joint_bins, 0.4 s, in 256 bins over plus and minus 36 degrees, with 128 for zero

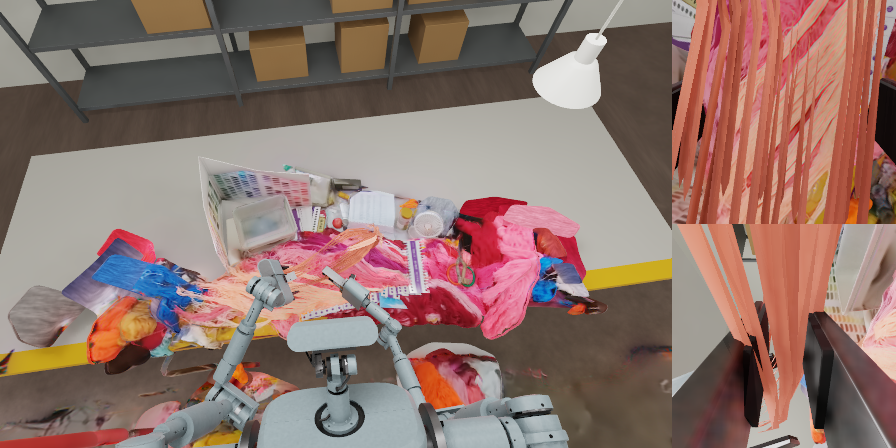R joints -49 102 85 -69 111 45 -41, 562 0 269, 70 71 7, 5 4 -100, 17. L joints -148 -101 126 -106 2 97 37, 535 136 285, 35 -23 -91, -91 -32 -27, 88. Camera 52 -6 1564, 48 -3 -88, -9 -100 -2

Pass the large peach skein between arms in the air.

128 128 128 128 129 128 129 0 128 127 127 127 129 127 128 255
